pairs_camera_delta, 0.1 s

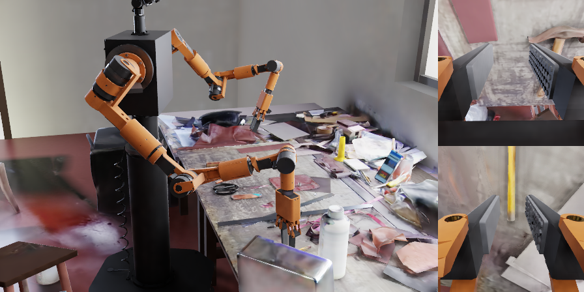R 227 322 1595, 6 92 38, 53 29 -80, 27. L 173 -89 2430, -34 91 26, 21 34 -92, 37. Camera 895, 0 -94 -34

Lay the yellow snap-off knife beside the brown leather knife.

R: position x=+0 y=+16 z=+6 rotation rx=-0.2 ry=+0.2 rz=+0.6 grip=+1 | L: position x=+0 y=+0 z=+0 grip=+2
